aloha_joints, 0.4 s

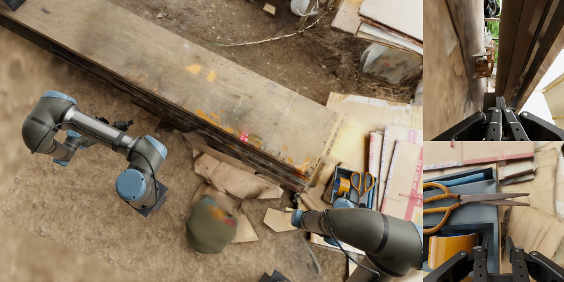R joints -72 -135 -132 12 70 91, 531 -436 155, 33 -27 -90, -93 -27 -26, 33. L joints 12 -167 -90 -108 44 93, 256 744 94, 86 -50 7, -6 4 100, 1. Camera 51 23 1545, 25 18 -95, 59 -81 0
[0.213, -2.909, -1.569, -1.885, 0.760, 1.626, 0.01, -1.258, -2.355, -2.298, 0.214, 1.221, 1.594, 0.38]

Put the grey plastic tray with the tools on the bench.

[0.213, -2.909, -1.569, -1.885, 0.760, 1.626, 0.00, -1.280, -2.427, -2.257, 0.253, 1.228, 1.572, 0.38]
